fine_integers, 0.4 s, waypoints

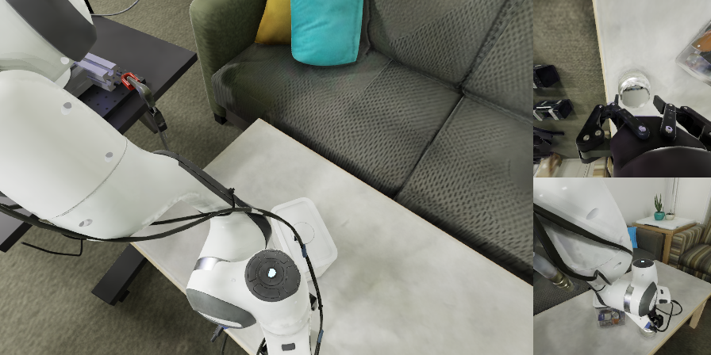R 683 -137 66, 17 -4 -98, 20 98 0, 78. Camera 665 -222 814, -25 46 -85, 88 48 0
68258,-13687,6601,2947,29492,-319,7773

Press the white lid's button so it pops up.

67144,-12843,14694,15,30022,-232,5774
